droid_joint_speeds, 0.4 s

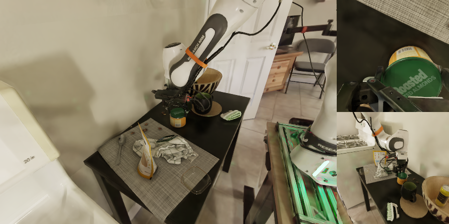R joints 10 24 -15 -123 5 146 81, 564 -64 72, -2 -6 -100, 100 2 -2, 85. Camera 306 577 549, 36 -75 -55, -91 -40 -5

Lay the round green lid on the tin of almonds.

[0.00, 0.00, 0.00, -0.01, 0.00, 0.01, 0.00, 0.33]
